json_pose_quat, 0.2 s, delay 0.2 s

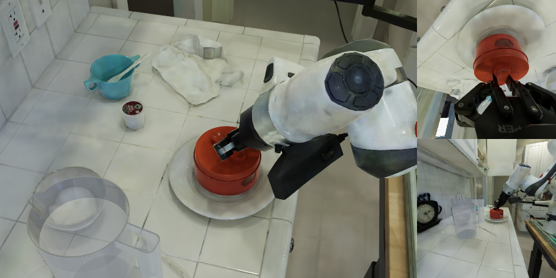R 450 2 99, 47 -36 -81, 62 79 0, 26. Camera 370 564 732, 14 -66 -74, -98 -20 0
{"arm": {"position": [0.450, 0.002, 0.099], "rotation": [0.295, 0.311, 0.898, -0.099], "gripper": 0.026}}

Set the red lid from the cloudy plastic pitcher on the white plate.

{"arm": {"position": [0.452, 0.004, 0.089], "rotation": [0.295, 0.310, 0.898, -0.100], "gripper": 0.000}}
